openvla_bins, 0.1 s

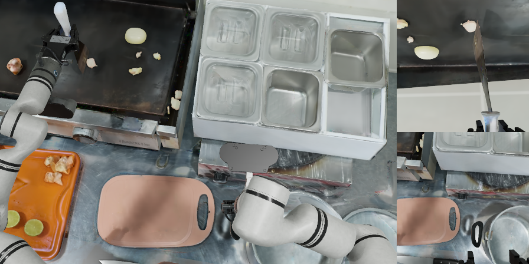R 93 158 929, 1 18 98, 100 4 -2, 54. L -330 -259 1130, 11 -76 64, -99 -11 4, 26. Camera 1329, 0 -42 -91

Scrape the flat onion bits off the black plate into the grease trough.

128 128 128 128 128 128 221 126 128 129 128 128 128 0
